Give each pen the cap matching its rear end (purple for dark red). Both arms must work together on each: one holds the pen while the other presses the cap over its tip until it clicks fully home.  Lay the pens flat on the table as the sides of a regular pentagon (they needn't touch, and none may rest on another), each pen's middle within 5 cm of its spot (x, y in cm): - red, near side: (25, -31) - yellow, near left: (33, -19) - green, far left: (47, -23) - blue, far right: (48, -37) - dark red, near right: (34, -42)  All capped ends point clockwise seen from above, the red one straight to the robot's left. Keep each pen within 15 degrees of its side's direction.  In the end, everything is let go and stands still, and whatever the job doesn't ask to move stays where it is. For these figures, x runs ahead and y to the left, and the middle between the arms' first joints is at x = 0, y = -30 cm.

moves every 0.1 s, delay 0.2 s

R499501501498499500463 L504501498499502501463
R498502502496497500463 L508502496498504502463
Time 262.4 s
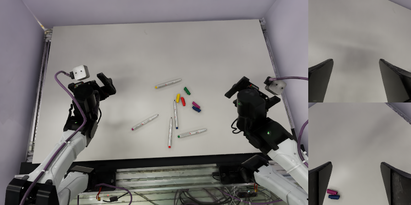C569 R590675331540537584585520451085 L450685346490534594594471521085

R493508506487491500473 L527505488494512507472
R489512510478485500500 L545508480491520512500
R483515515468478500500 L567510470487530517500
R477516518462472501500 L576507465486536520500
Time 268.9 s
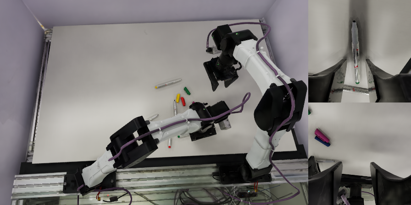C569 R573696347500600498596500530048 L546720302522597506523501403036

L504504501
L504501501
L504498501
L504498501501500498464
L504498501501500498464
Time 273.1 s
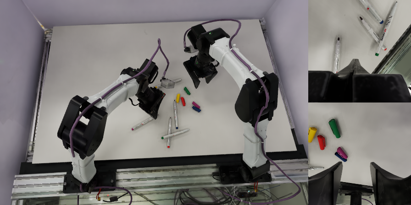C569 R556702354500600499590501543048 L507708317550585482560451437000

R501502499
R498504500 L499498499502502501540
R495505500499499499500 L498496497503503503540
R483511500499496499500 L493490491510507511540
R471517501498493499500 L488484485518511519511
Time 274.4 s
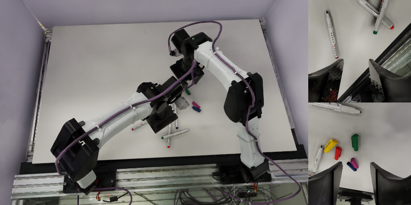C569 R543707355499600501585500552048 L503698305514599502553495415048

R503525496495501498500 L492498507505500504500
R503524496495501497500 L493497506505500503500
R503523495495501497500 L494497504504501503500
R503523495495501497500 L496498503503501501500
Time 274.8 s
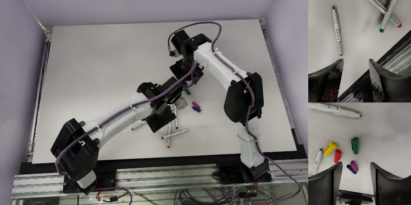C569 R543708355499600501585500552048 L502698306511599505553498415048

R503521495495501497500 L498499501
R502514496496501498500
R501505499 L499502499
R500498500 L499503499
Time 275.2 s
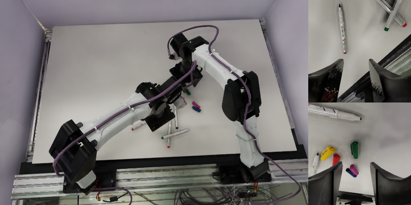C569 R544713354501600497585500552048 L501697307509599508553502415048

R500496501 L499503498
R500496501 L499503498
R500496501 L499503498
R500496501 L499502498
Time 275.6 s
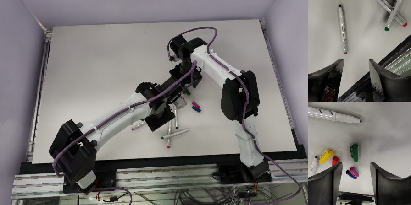C569 R544715353502600496586500551048 L501697307509599508553502415048

R500496501
R500496501
R499496501
R499496501
R499496501
R497501502502500501488
R495506502503500502488
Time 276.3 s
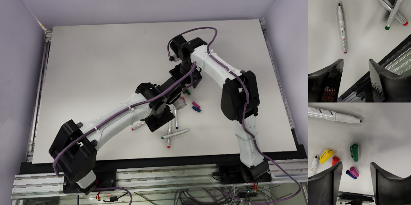C569 R544715353502600496586500551048 L500698307509599508552502415048

R495511501503500502491
R496514499
R496512500
R496509502503500502500
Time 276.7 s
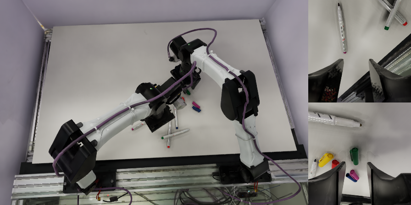C569 R544717353502600497586500551036 L500698307509599507552502415048

R496507501
R497507499
R497503499
R497503499
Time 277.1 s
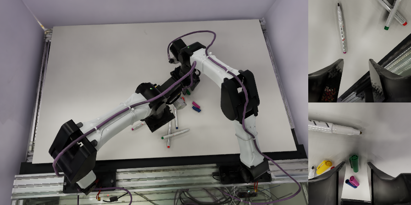C569 R544720354501600498586500551036 L500698307509599507552501415048

R497503499
R497503499
R497503499
R497503499
R497503499
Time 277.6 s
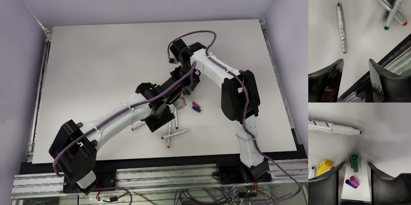C569 R544720354500600499586500551036 L500698307509599507552501415048

R497503499
R497503499
R498503500
R498503500
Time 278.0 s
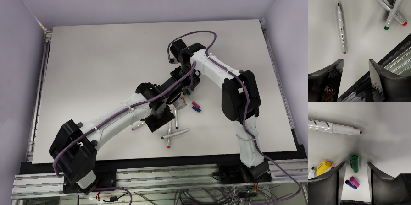C569 R544720354501600499586500551036 L500698307509599507552501415048

R498503500
R498503500
R498503500
R498503500
R498502500
R498502500
R499502500
R499502500
R499499500
R499496500
R499496500499500500464
R499496500499500500464
R499496499499500500476
R501496499499500500487
R502496499499500500487
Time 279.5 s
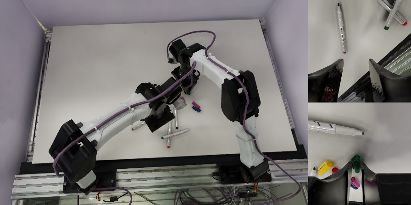C569 R543720354500600500586500551014 L500698307509599507552501415048

R502496499499500500487
R502493499
R502489499
R502475499 L501501500
R504463499
R505456498499502499490 L513504497500502501500
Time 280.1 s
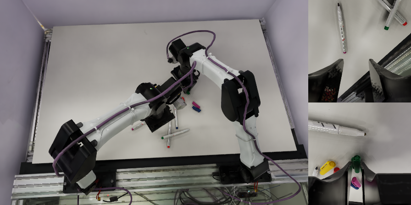C569 R542719354498600501586501551014 L500698307509599507552501415048

R506455497499504500490 L524507494500505501500
R506461498499514506490 L548514488499511500500
R506467500500523511490 L568521485499514501500
R504469505502534518490 L573526485499515501500
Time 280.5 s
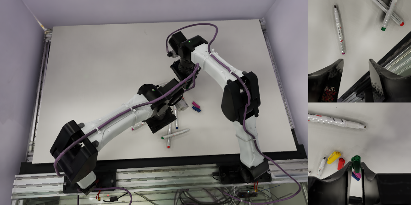C569 R540711356496600502587502550014 L503698305509599507549501413048

R504464512506543523490 L570527485499513500500
R500461519509548527490 L547524490499508500500
R494460525512550529490 L531521496500504499500
R490461529513551530490 L515519500
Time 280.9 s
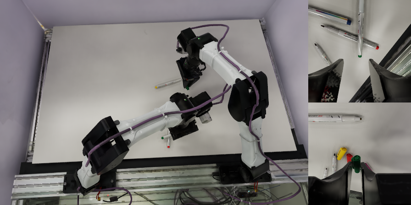C569 R541707355484599501596515523014 L524705301509600504533501406048

R489463531513551531490 L510518503
R490463533513551531490 L508516503
R491461536514552532490 L505516502
R493459537514550531490 L503516501
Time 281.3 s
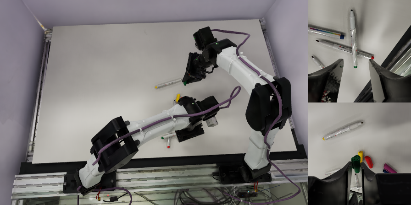C569 R539702358464591521587541474014 L529708300511599505531501405048

R494458537515549529490 L502515500
R498461535514539523490 L501514500
R501465531513531517490 L501514500
R504470525511520511490 L501512500
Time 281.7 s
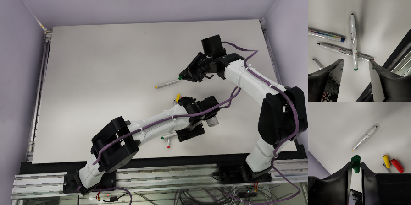C569 R535697362457580543556561444014 L529709300511599505531501405048

R505476517509513506490 L500508500
R506479511508508503490 L500503500
R507482508508506500490
R507483506507504499490 L500498500
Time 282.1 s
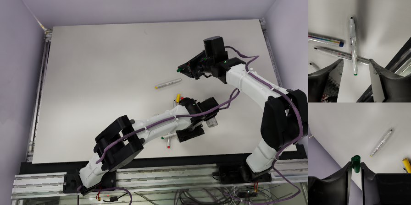C569 R534694367456574551542567439014 L529712300509599504531501405048

R507484505507504499490 L500498500
R506485504507503499490 L500498500
R505489503505502499490 L500498500
R503496503 L500498500
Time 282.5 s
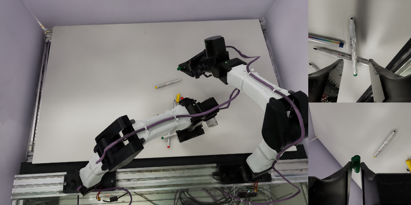C569 R535692368458572554540569440014 L530712300510599504532501405048

R502502502 L500498500
R501505500 L500498500
R500505500 L500498500
R500504500 L500498500
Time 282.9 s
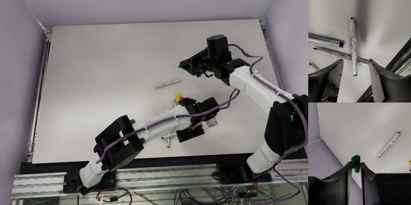C569 R536689369459570558540571442014 L530712300510599504532501405048

R500504500 L500498500
R500504500 L500498500
R500504500 L500498500
R500504500 L500498500
R500504500 L500498500
R500504500
R500503500 L498502500500500500480
R500503500 L497507499500499500480
L496511499500499500485
L497514499
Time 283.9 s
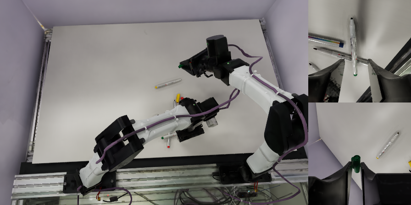C569 R536690369459571558540571441014 L529713300509599504532501405029

L501512501
L504511502501500497500
L504509502
L503509502
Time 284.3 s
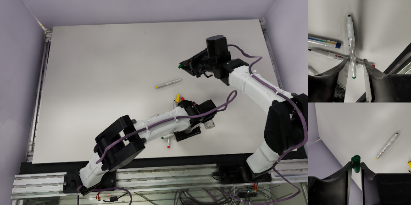C569 R536690369459571558540571441014 L528716299508600503532500405028

L503507501
L503505501
L502504501
L502504500
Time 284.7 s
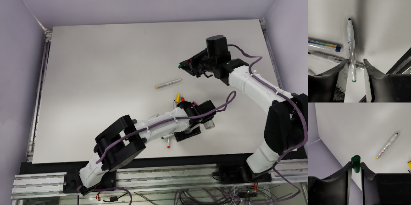C569 R536690369459571558540571442014 L528717300509599504532501405028

L501504500
L501504500
L501504500
L501502500
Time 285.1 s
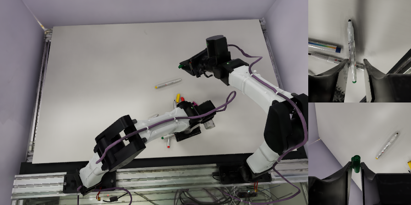C569 R536690369459571558540571442014 L528718300510599504532501405028

hold
hold
hold
hold
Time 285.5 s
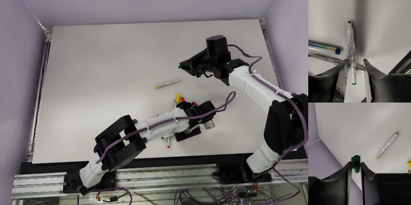C569 R536690369459571557540570441014 L529718300510599504532501405028

L500501500500500501472
L500501500500500501472
L500501500500500501481
L500501500500500501492
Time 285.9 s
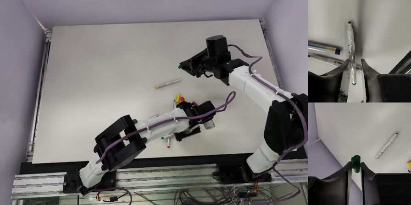C569 R536690369459571557540570441014 L529718300510599504532500405009

L499501500500500501492
L499501500500500501492
L499501501
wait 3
L500497501
L501493501
L501479501
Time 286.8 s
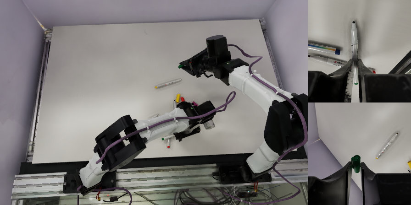C569 R536690369459571557540570442014 L529718300510599504532500405009

L501466501
L498459502499499498492
L493457503498497497492
L479464508491491491492
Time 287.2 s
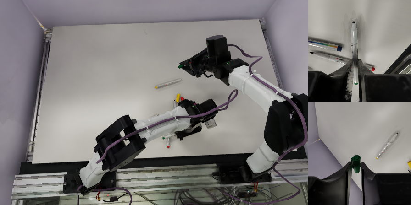C569 R536690369459571557540570442014 L530714300510599504532500405009

L469466515484484484492
R498501496500499500490 L458467524477477475492
R496503492500498500490 L454470528472473469492
R488511475500493500490 L457474526470472465492
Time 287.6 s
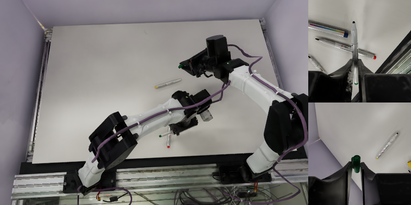C569 R536690369459571557540570442014 L523709303514599495541490409009

R479518457500488500490 L464475523470473462492
R470526438499483500490 L475475518474478464492
R464522430501479502490 L485474515479483467492
R467508444504483503490 L501475511487491474492
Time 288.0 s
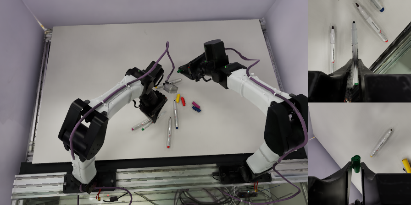C569 R533698359457574551546567442014 L501705315547586478564450442009

R472501458506487504490 L512481505492497481492
R479494474506492504490 L517487502495501487492
R484493482505496504490 L517489504497502491492
R489493488504498503490 L513489502498501493492
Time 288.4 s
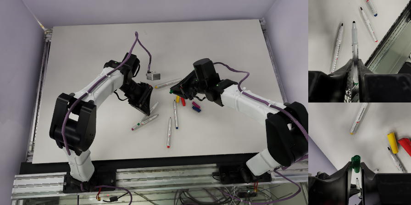C569 R525702344449574544554567449014 L500702320563574477559435453009

R493494490503500503490 L511490499499501494492
R496495492502501502490 L508491495498501494492
R499496494 L507491495498501495492
R500496495 L507492495498501495492
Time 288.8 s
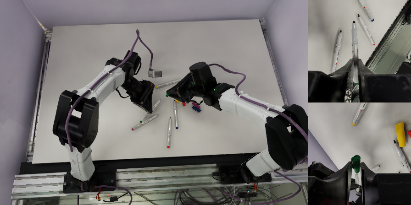C569 R522701342447573544555569452014 L501701321565573477558434452009

R501496496 L507492495498501495492
R501497496 L506493496499501496492
R501497497 L504494497499501497492
R500498498 L502496498
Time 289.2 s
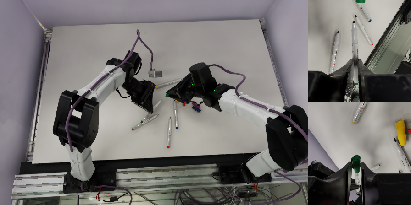C569 R522701341447572544554569452014 L503701321566571476556432453009

L500497500
L500498501
L500498501
L500499501
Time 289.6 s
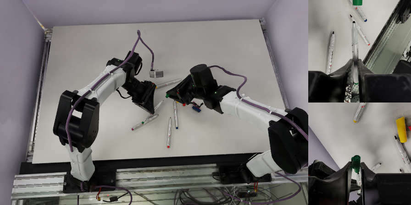C569 R522700340447571545553570452014 L503700320568569474554430454009

L499499501
hold
L500499500
L501498500
R499501498 L501498499
R497501497 L501498499
R496501495 L501498500
R495500495 L501498500
R497499497 L501498500
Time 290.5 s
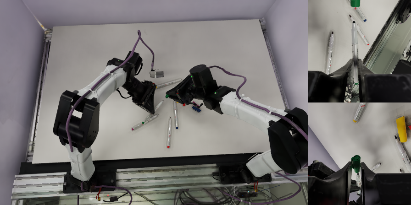C569 R521700340447571545553570452014 L504699320568569474554430453009

R498498499 L500498500
R500498501 L500498500
R500498501 L500498501
R500498500 L500498501
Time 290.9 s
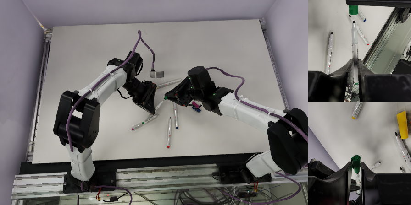C569 R520701338447572545554570452014 L504699320568569474554430453009

R500498501 L500498501
R500498500
hold
hold
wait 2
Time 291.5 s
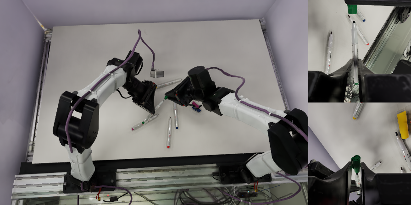C569 R520700338447571545553570452014 L504699320568569475553430453009

hold
R499500500 L499502500
R498500499 L499502500
R498500498 L499502500
R498500498 L499502500
L499502500
L499502500
L499502500
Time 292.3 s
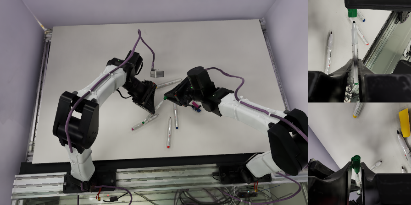C569 R519700338447571545553570452014 L504699320568569475554430453009

L499502500
L499502500
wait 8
R499500499
R497500497
R495500495
R492500492
R490501490
R489500488
R488501487
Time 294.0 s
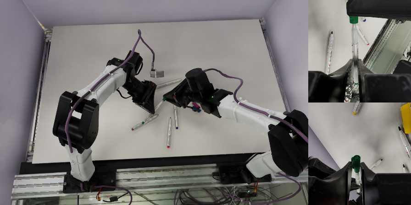C569 R517700335446571545554570453014 L504699320567569475554430453009

R488500487
R484500479497496503490 L507498510506500496492
R480499472494491505490 L514495522512500492492
R475497460490484508490 L521489535518500487492
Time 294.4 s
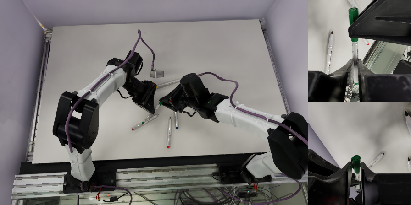C569 R514700331446571545554570453014 L504699320567569474554430452009

R467495446487478510490 L528484548525500483492
R464494437484474512490 L532479555529500480492
R460493429482471513490 L537475562533501477492
R461493430482471513490 L536475561533501477492
